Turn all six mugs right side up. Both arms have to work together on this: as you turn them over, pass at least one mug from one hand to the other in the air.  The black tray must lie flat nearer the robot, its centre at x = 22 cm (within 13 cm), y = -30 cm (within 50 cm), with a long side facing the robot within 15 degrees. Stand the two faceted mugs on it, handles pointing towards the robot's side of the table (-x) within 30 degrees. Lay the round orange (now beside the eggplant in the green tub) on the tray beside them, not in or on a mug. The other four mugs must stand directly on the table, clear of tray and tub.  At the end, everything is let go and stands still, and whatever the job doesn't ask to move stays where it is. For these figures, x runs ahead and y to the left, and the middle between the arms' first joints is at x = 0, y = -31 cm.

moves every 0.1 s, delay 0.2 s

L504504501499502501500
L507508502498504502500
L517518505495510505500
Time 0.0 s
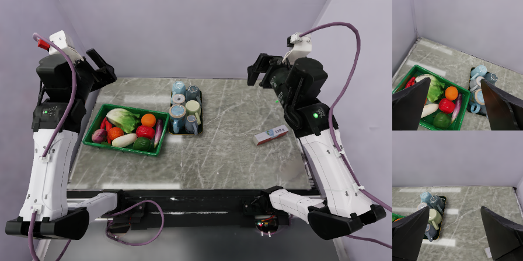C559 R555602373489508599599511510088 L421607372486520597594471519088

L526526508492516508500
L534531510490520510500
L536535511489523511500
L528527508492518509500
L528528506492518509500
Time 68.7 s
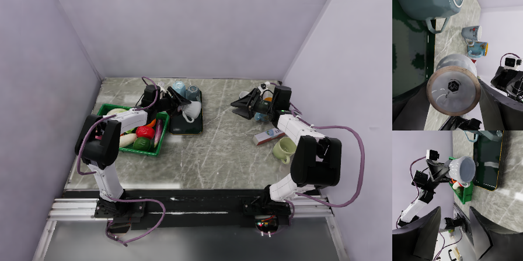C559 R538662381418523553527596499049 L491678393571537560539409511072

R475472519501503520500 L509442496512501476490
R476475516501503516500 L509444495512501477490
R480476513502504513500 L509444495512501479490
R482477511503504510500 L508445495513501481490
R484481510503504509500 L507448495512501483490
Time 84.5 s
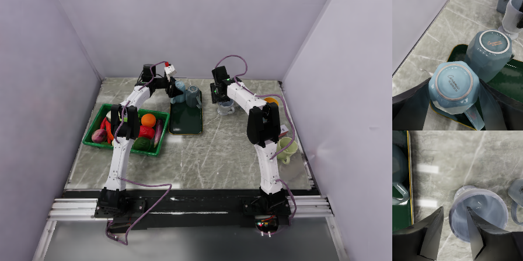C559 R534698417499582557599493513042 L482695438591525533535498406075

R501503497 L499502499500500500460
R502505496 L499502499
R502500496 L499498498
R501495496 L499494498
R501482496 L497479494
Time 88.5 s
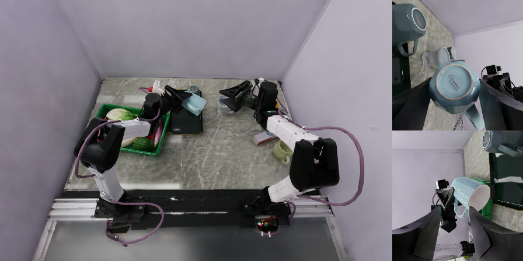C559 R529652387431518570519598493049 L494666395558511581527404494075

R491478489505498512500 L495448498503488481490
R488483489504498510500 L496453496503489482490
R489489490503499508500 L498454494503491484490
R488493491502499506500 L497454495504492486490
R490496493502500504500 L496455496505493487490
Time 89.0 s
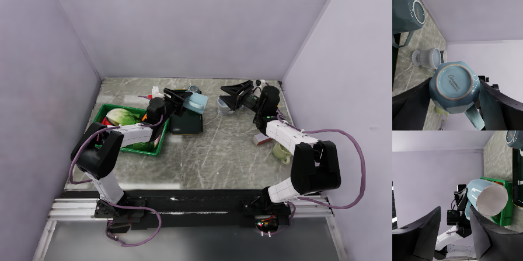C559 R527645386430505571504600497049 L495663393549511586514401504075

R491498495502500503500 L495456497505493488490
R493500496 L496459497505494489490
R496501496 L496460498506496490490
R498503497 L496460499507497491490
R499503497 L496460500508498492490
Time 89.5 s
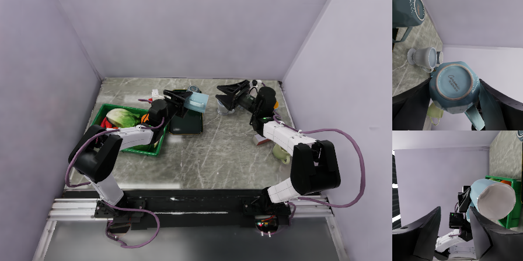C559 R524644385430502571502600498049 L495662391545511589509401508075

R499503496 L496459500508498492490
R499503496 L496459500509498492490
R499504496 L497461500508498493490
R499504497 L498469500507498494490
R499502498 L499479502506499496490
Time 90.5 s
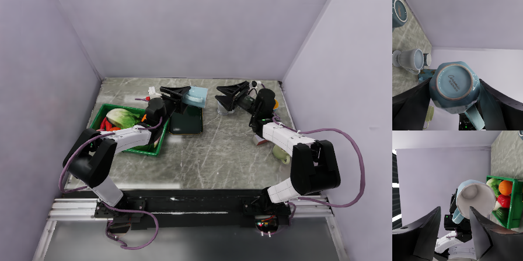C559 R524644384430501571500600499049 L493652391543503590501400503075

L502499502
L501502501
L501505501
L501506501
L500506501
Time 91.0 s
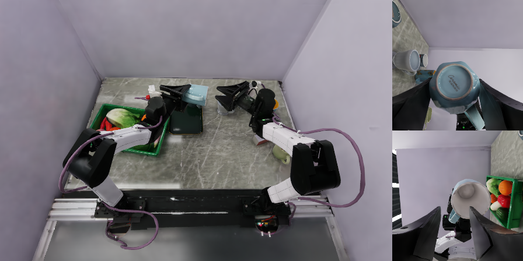C559 R524644384430501571500600499049 L493650391543501590500400501075

L500506501
L500506501
L501506501
L500506501
L500504500
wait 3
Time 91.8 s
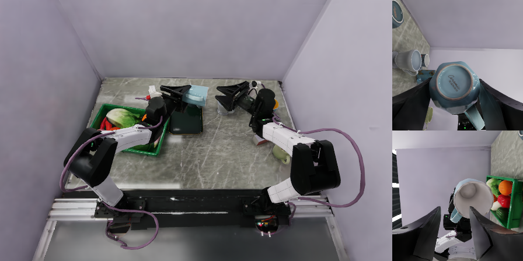C559 R524644384430501571500600499049 L493651392543502590501400501075

R496500502
R492500504
R483499507
R476498512
R471495515
R470490517502503500500
R474488516502504500500
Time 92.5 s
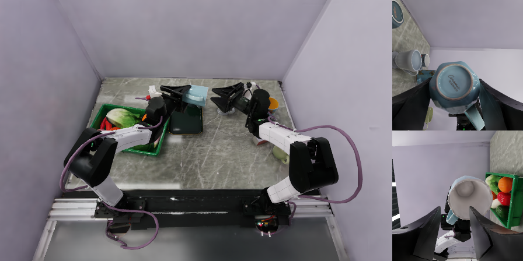C559 R516647384427503569501600497049 L493651392543502590501400501075

R478490516502504500500
R486491515502504500500
R492492514502504500500
R498492511502504500500
R500491510502503500500
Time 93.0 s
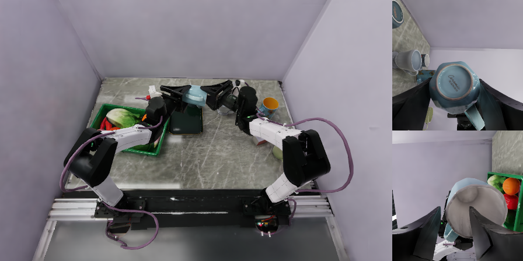C559 R507646387428503569501600497049 L493651392543502590501400501075

R500490509502503500500
R500490508502502500500
R500490508502502500500
R499490507
R500491506
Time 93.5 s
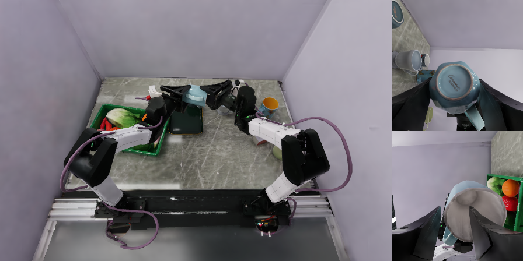C559 R507646388429503570501600497049 L494652392543502590501400501075

R500496504
R500501502500501500460
R500502501500500500460
R500502500500500500462
R500499499501500500489
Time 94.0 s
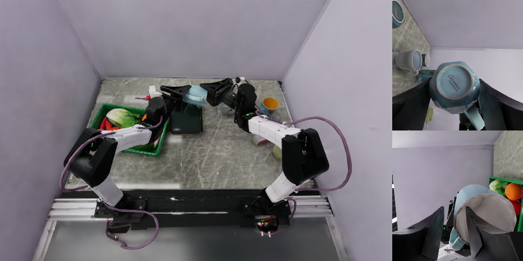C559 R507644389430502571501600498011 L493652392543502590501400501075

R500498499501500500491
R500498499501500500491
R500499499501500500491
L500501500500500501514
L500501500500500501514
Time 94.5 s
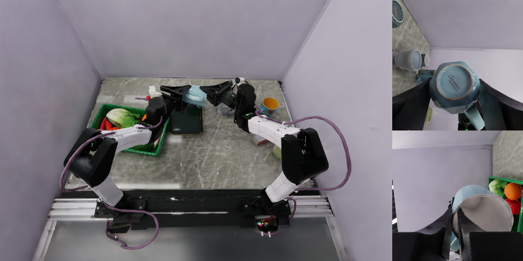C559 R507644389430502571501600497010 L493652392543502590501400502075

L500501500500500501513
R501497500
R501496500
R501496500
R501496500
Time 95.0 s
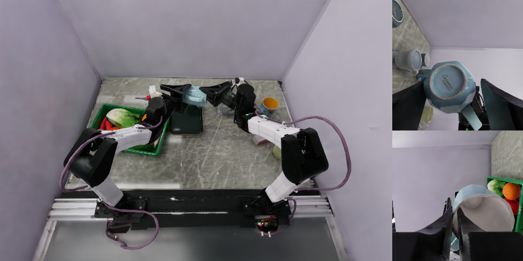C559 R507645389430503571502600498009 L494651391543502590501400501088

R504496499 L496501501
R507496498 L493501502
R515497496 L486501503
R522497493501499500492 L480501504
R529501492502497496492 L477503507500500504500
R533504492503496491492 L476505510501500507500
R531509491505492484491 L485511512501501514500
R524512488505488480492 L497519512500504520500
R519510484507484477492 L507524514499506525500
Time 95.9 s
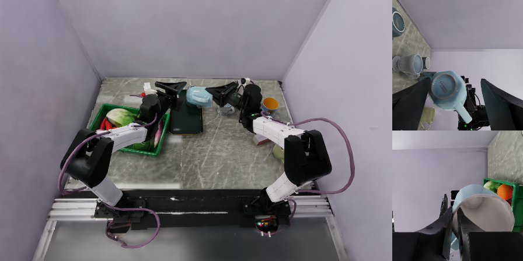C559 R516648390431507572508600498009 L487650394543500590505400498088

R517504484508482476492 L508529517497506528500
R518498485511482476492 L507539520495506530500
R519497486511482476492 L506551521493505531500
R520501485510482476492 L505558520492505532500
R520505483508481476492 L505558519491505532500
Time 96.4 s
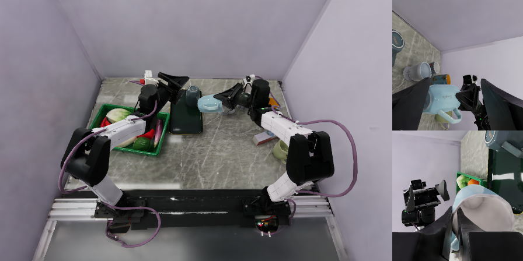C559 R525657389427528562540591506009 L490647400548505588533406488088

R520507484507481476492 L504554518492504532500
R520511484506481476492 L504550518493504532500
R520516485504481476492 L504551516493505532500
R521520485503482476492 L504553516493505532500
R522522485502483476492 L503554516492504532500
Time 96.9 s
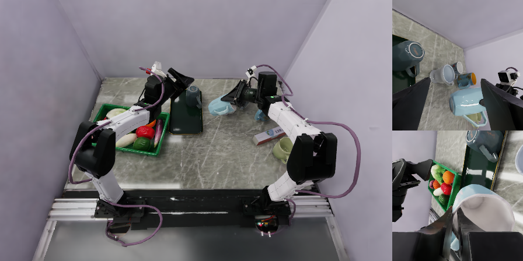C559 R533660387429544555562575521009 L492653406548517586557420484088

R523521486502484476492 L503555515492504532500
R525520488503485476492 L504554513493504532500
R526519489503485475492 L505553512493504532500
R527519489503485475492 L505553511493504533500
R528518490503486475492 L504552512493503533500
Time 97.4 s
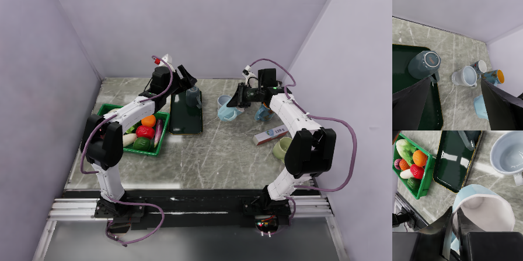C559 R540668385436562546577553536009 L494659413545529584578442478088

R527518490503486475492 L503552512493503533500
R527518490503486475492 L502553511493503533500
R527517491503486475492 L501554511493503533500
R525516491504486475492 L500554509493503532500
R518510493502489481492 L498550504492502526500
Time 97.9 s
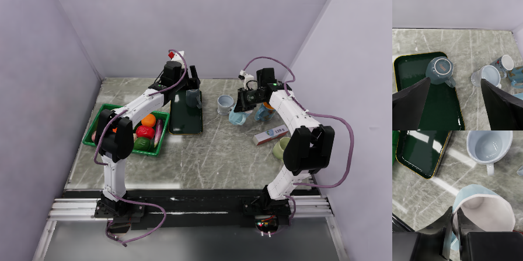C559 R550675384452577542583525550009 L497664420538539584591470473088

R514511493501491486492 L497548502492501522500
R509513492500492489492 L496546501492500519500
R506515491499493491492 L498543502492500517500
R505517490498494492492 L499542502492500515500
R504515491498495494492 L500541499492500513500
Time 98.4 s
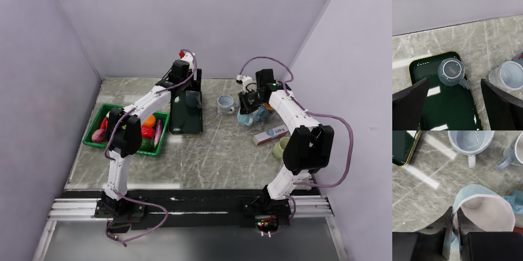C559 R556679384464583542582507557009 L497669423531546583595490470088

R502512494499496496492 L499541498492500511500
R501512495499496498492 L500541497492500509500
R500513495499497499492 L500541498492499508500
R499513495498497499492 L501540498492499507500
R499510495498497499492 L501537498493499507500
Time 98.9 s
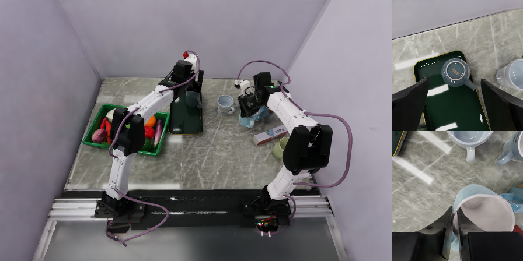C559 R557683383467585541580503560009 L497672424528548583595497469088

R499506496 L501535497493499506500
R498506495 L501532496493499505500
R498506494 L501532496493499505500
R498506494 L501532496493499505500
R498505494 L500532496493499505500
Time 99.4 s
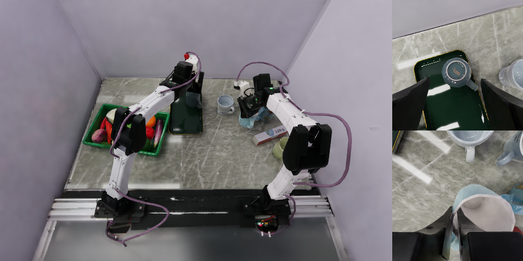C559 R558684383467585541580502560009 L497673425528549583595498469088

R498504495 L500530495493499504500
R498502496 L499523496494499503500
R499502497 L498510497497499502500
R499501497
R499501497 L500495501
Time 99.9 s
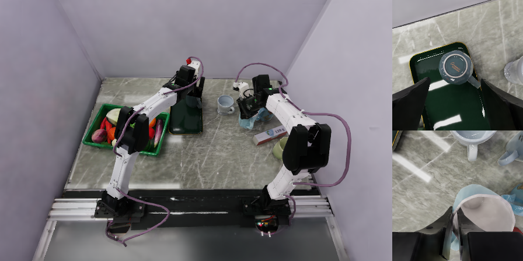C559 R557685382467586540579502561009 L497683423525556579595501470088

R499500497 L501494501
R499500497 L501494501
R499500498 L501495501
L501495501
L501496500
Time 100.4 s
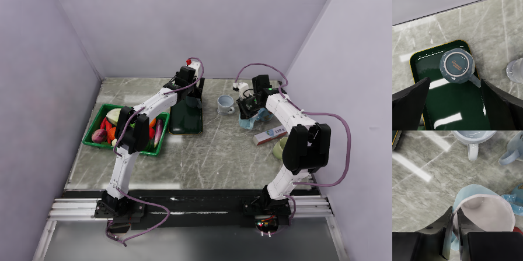C559 R557685382467586539579502561009 L497683423524556580595501470088

L501496500
L501496500
L501496500
L500496501
L500496501
L500496501
L500497501
L500497501
L500497500
L500498500
R500502501 L501501502
R500505501 L502504504
R500511501501501501492 L503513509
R500518501 L505522514
R500521501 L506534518
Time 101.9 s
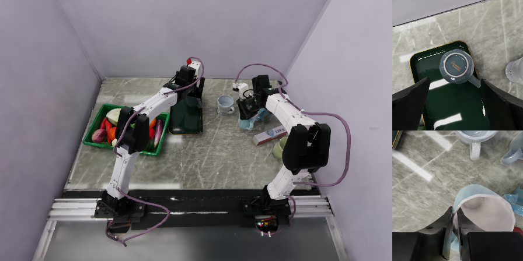C559 R557687381467586538579503562009 L498681424525554581595501470088

R500519504 L506546520
R500514507503501501492 L504550518497501501500
R500510508504501501492 L502545516497501501500
R500507507504501501492 L502532512
R500505506503501501492 L502521510
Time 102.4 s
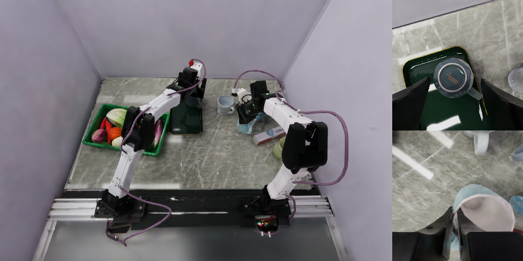C559 R557693380467587537579504562009 L501691429525555580595501470088

R500503505 L500514508
R500502505 L499513506
R500502504 L498516505
R500502504 L498519503
R500502503 L497519503
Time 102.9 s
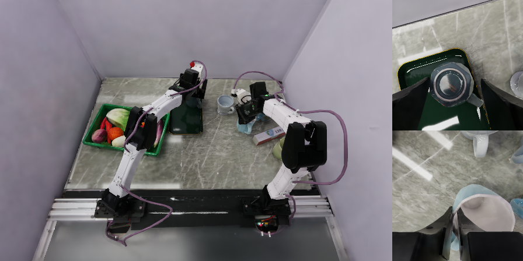C559 R557694381466586537578504562009 L502691431525553581595501470088

R500501503 L497518503
L496513502
L498507501
hold
L500497500
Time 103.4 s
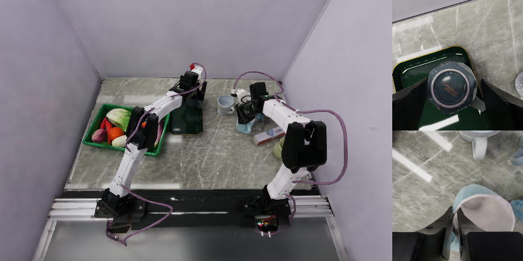C559 R557694382466586539579503562009 L501697431525555579595501469088

R500501499500500500534 L500496500501500500460
R500501499500500500534 L500496500501500500460
R500501499500500500529 L500497500501500500460
R500502496 L500497500500500500460
R500502494 L500497500500500500460
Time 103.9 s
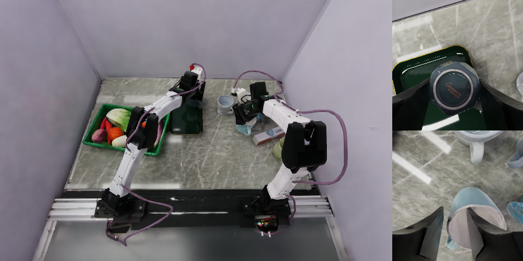C559 R556694383466585541579502562042 L501697431526555579595500469077

R500502495 L501497500
R501501496 L500497500
R501495497 L500494500
R501489497 L500491500
R500474497 L500480500
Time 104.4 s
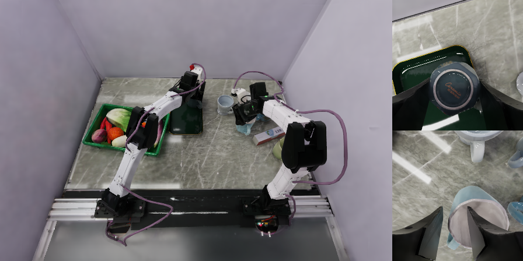C559 R557694382466585540579503562042 L501697431526555579595500469077

R500458498 L501468499
R497448502500502503500 L500460497501499495490
R495446503499503506500 L501455495501499491490
R492457499495507512508 L500461488500498485490
R490468497492509517508 L498458483499497480490
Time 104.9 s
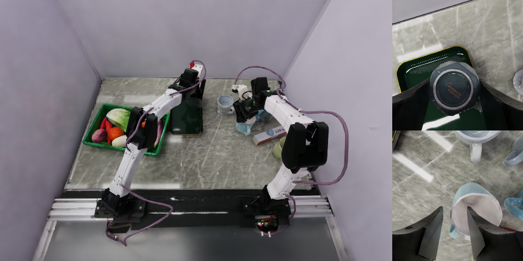C559 R556685383465585539579505561042 L501693431525557578595500469077

R489477496489511521506 L496452481500496476490
R489481498488513522500 L499443485504495472490
R487481501488513523500 L501439488506495470490
R485483503488513524500 L504441488506495469490
R485484504488513524500 L506443488506496468490
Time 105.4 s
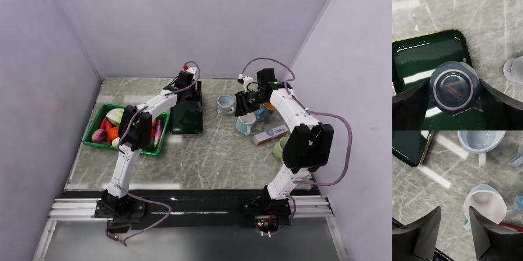C559 R552676382452579537583527550050 L498693422532561573595480475077

R486483505488513525500 L506445488506496468490
R486481508490514525500 L505446487505496468490
R486480510491514525500 L504445487505496469490
R486480511491514525500 L505443486505496468490
R486483509491513525500 L505443486506496468490
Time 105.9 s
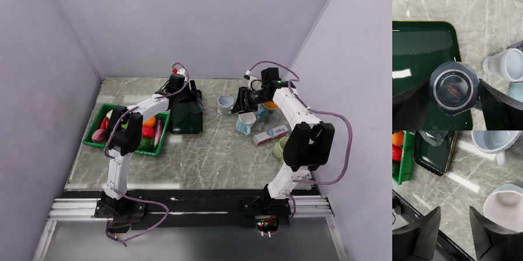C559 R547671382437569536578555530050 L497688415543554572587454483077

R486484508490513525500 L505443485506497468490
R486482508491513525500 L504444485506497468490
R487477509492513525500 L503445484506497468490
R488474509494513525500 L503445484506497468490
R488469509495514525500 L503444483506497468490
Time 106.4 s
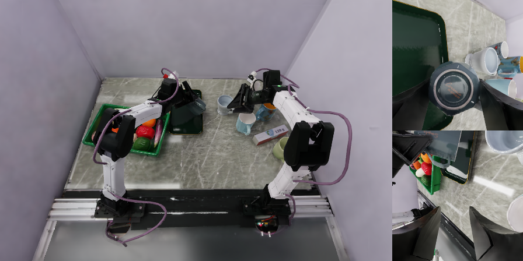C559 R541670383426557537563577508050 L497683408551545573572431491077

R489466510496514525500 L503443483506497468490
R489464511497514525500 L502443483506497468490
R489464512497514525500 L501443482506497468490
R488465511497513525500 L500444482506497468490
R487465511497513524500 L499445481506497468490
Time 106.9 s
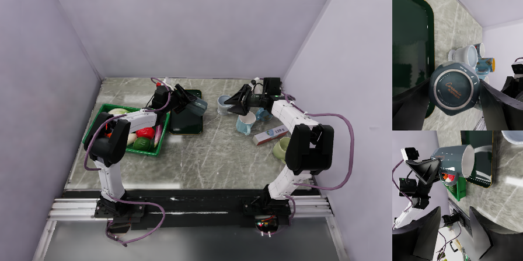C559 R536666385421541545539591487050 L496678401557533575551414500077

R487464510497513524500 L499445481506497468490
R486463510498513524500 L498445480506497468490
R484465509500511520500 L499446482506498471490
R485468511502510515500 L499448483507499474490
R487472511504509510500 L500450486508499478490
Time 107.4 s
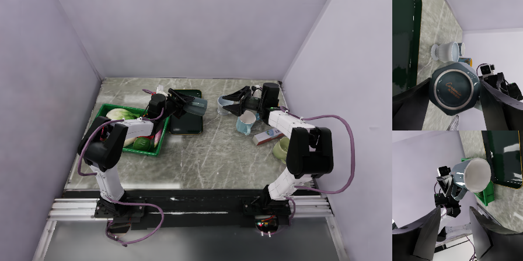C559 R531661386419524553508595470050 L495673394559521578524403507077

R490476511504509507500 L501453487508499481490
R494481509504508505500 L501458489508500485490
R496484508504507503500 L500460490508500487490
R495486508505506502500 L500463490508500488490
R494487507506505501500 L499464490508500488490
